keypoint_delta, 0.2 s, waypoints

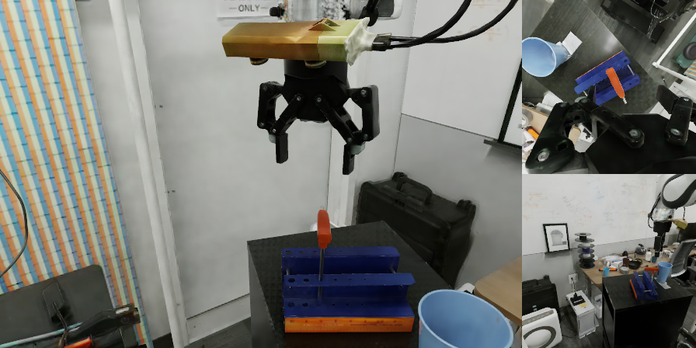R 61 184 419, 0 100 -8, -84 4 54, 88. Camera 445, -1 41 91, 100 3 0

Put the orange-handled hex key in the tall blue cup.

R512521499514503541489497485
